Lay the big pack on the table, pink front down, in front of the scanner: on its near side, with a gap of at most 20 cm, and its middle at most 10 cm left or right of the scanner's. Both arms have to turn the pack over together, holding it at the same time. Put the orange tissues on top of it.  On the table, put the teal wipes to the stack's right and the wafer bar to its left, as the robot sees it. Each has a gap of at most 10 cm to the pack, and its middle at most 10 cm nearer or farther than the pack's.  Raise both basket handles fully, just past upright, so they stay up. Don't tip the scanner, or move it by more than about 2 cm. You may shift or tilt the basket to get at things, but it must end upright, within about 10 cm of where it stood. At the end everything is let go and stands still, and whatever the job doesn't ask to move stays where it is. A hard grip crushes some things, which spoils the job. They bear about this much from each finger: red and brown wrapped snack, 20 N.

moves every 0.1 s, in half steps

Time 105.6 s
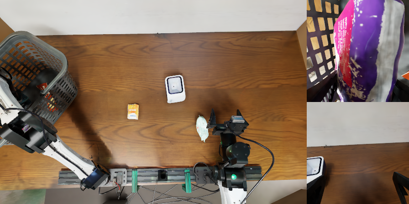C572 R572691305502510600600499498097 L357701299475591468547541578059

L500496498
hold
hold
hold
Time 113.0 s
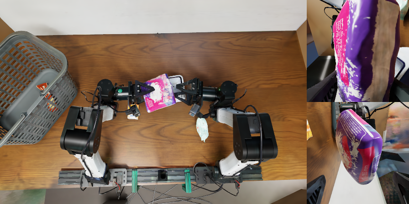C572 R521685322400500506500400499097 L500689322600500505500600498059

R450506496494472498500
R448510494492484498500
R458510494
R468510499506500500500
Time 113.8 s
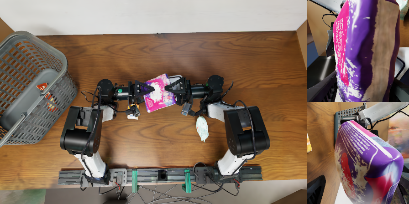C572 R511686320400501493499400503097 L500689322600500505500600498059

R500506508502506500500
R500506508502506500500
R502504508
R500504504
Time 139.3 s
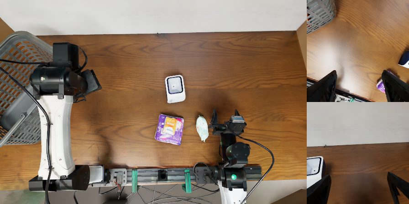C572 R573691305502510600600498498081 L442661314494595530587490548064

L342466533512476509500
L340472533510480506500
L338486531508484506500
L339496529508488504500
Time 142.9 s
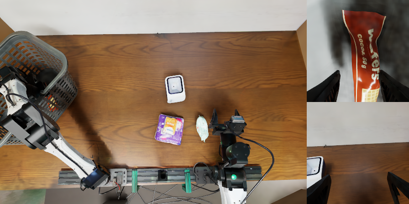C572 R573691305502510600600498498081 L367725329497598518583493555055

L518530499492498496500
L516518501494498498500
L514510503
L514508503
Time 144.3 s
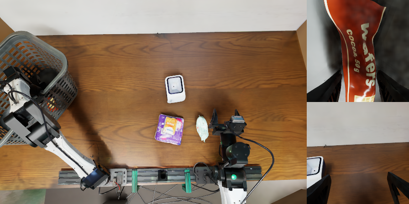C572 R573691305502510600600498498081 L370728329499599514583493556049

L500500500500500500495
L500500500500500500495
L500500500500500500495
L500500500500500500495
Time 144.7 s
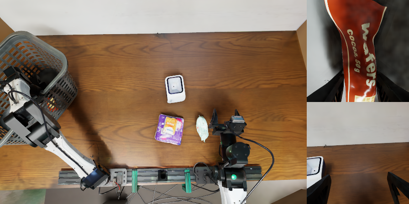C572 R573691305502510600600498498081 L370729329499599514583493556043

L500500500500500500495
L500500500500500500495
L500500500500500500495
L500498500500500500495
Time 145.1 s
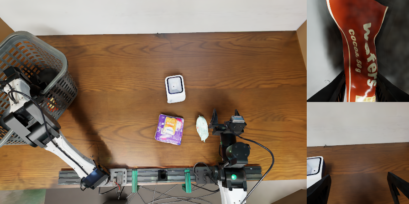C572 R573691305502510600600498498081 L370729329499599514583493556038

L500500500500500500495
hold
hold
L500500500500500500508
hold
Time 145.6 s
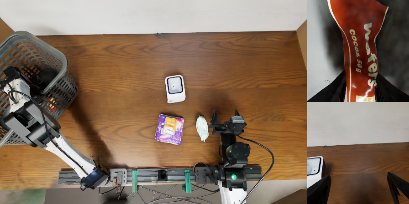C572 R573691305502510600600498498081 L370729329499599514583493556036

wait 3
L500488500
L500476500
L500456500
L498436500
L492412506506500504500
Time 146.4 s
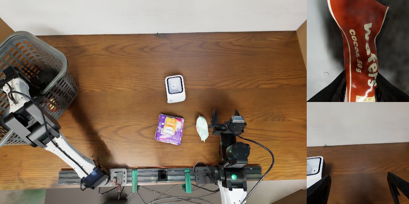C572 R573691305502510600600498498081 L372727327502599510583492556036

L486394507510500508500
L484398507512500509500
L484402507512500511500
L484414509514500511500
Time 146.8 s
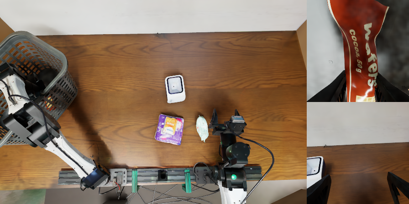C572 R573691305502510600600498498081 L372720326503600509582492556036

L486426509514500511500
L488434509514500511500
L488434507512500511500
L488434507512500511500
L488434507512500511500
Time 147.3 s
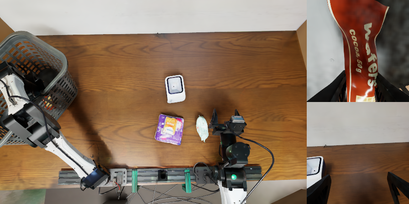C572 R573691305502510600600498498081 L372718327502599510583492556036

L486442509512500511500
L490462506508500506500
L496488500
L498506496
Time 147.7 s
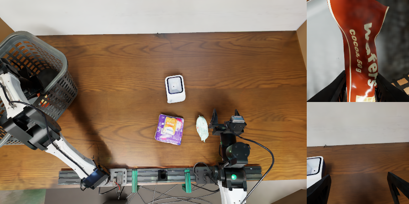C572 R573691305502510600600498498081 L370710328498599515583493556036

L500510496
L500510498
L500508498
L502508498
L500508500
L502508500
L502508500
L502508500
L502508500
L500488504504498500500
L500468508508494502500
L499428516516486505500
L499388524524478507500
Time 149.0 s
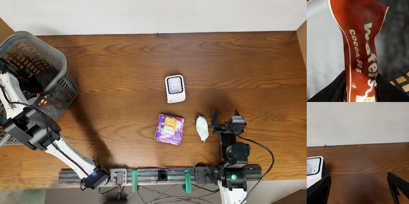C572 R573691305502510600600498498081 L370708328498599516582492557036

L499350530534470510500
L503326532542466512500
L511314531546464512500
L519318527548464508500
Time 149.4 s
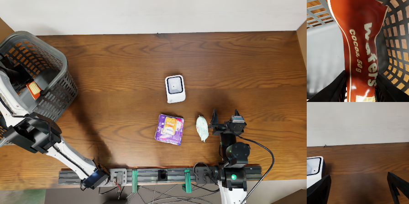C572 R573691305502510600600498498081 L369685332489594531573486567036

L531326519546464504500
L543332516546464500500
L568342507544468498500
L592346502542472496500
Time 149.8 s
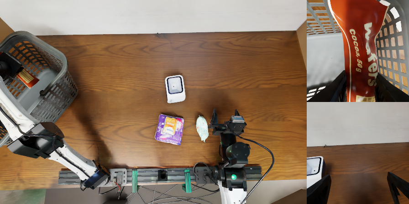C572 R573691305502510600600498498081 L373662334480586547562474574036

L625378486530478491500
L643414470519484487500
L654470457503492484500
L650506451493496486500
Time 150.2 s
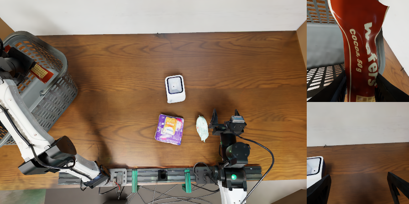C572 R573691305502510600600498498081 L393648330481581555558464573036

L641534446484502489500
L633544446482506495500
L627552444480512499500
L623556443480516501500
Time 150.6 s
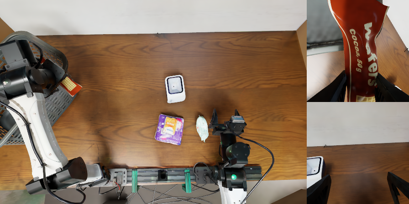C572 R573691305502510600600498498081 L421656321491588547563469571036

L617562443480520503500
L613568445482524505500
L607572447482528507500
L602574449484530507500
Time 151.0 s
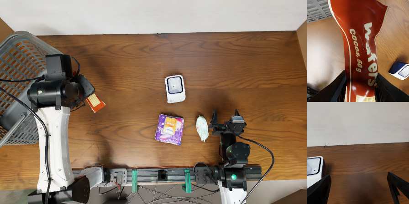C572 R573691305502510600600498498081 L439666313498593538575477562036

L600578452486532507500
L598582452486532507500
L594586452486534509500
L592590452486534509500
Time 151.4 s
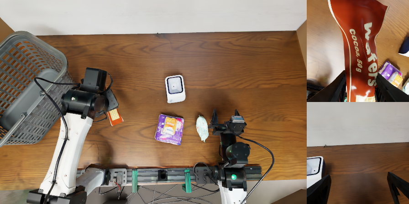C572 R573691305502510600600498498081 L457679305503596528588484545036

L586594454488534509500
L584598454490534508500
L578606455490532508500
L574612455490532508500
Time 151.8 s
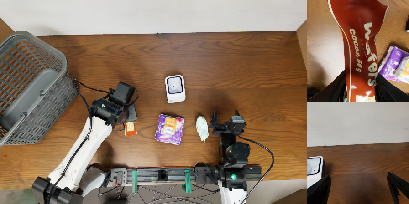C572 R573691305502510600600498498081 L475696298507598521597488521036

L566626457490528510500
L558638457488526509500
L540642462490518510500
L526638467492512510500
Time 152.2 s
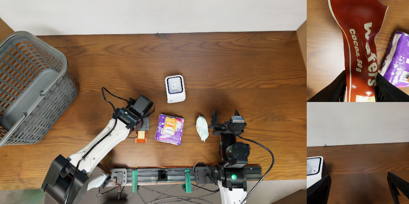C572 R573691305502510600600498498081 L486717294509598516599490506036

L509614472492504508500
L497590476494500508500
L491566482496498506500
L491556482498498506500
